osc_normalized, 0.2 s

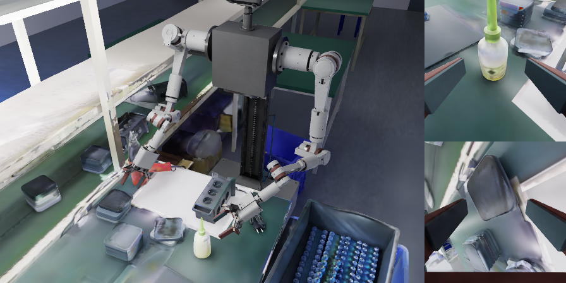R 592 -277 92, 55 -30 -78, -68 38 -62, 77. L 641 183 103, 56 -60 -57, -73 -68 0, 77. Camera 1499 621 1166, -73 -39 -56, -47 88 0

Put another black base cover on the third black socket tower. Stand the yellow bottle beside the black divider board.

[-0.010, -0.002, -0.006, 0.000, 0.000, 0.000, -1.00, 0.000, 0.000, 0.000, 0.000, 0.000, 0.000, -0.99]
